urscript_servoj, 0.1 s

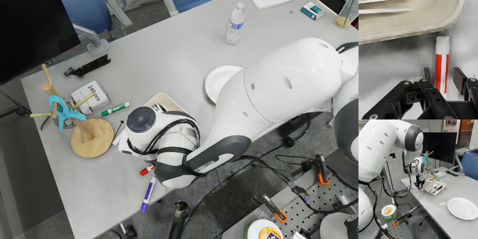R joints 13 44 22 -107 -27 146 -42, 508 361 17, -1 0 -100, -100 -8 1, 38. Camera 265 411 827, 38 -24 -89, -53 -85 0
servoj([0.2327, 0.7738, 0.3835, -1.8660, -0.4718, 2.5435, -0.7364])
rq_move(147)

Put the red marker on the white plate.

servoj([0.2317, 0.7743, 0.3810, -1.8703, -0.4785, 2.5572, -0.7496])
rq_move(255)
